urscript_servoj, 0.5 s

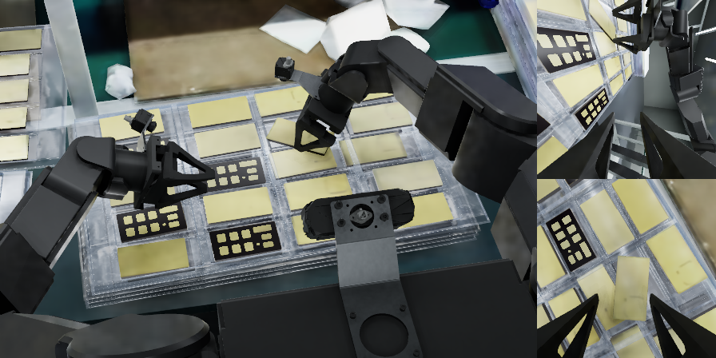R joints -66 8 73 -23 -57 47 45, 618 -66 52, 14 41 -90, 89 -45 -7, 72. L joints 45 -36 -58 71 125 -6 -64, 479 116 129, -3 -94 -35, -11 -35 93, 36. Camera -355 150 1170, 62 -10 -78, -16 -99 0
servoj([-1.1601, 0.1456, 1.2766, -0.4062, -0.9896, 0.8206, 0.7801]) # right
rq_move(71) # right
servoj([0.7910, -0.6316, -1.0050, 1.2311, 2.1831, -0.0989, -1.1171]) # left
rq_move(164) # left

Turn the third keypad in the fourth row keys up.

servoj([-1.1485, 0.1598, 1.2791, -0.4155, -0.9855, 0.8042, 0.7768]) # right
rq_move(66) # right
servoj([0.6784, -0.5545, -0.8336, 1.2882, 2.1681, 0.0554, -1.0904]) # left
rq_move(163) # left
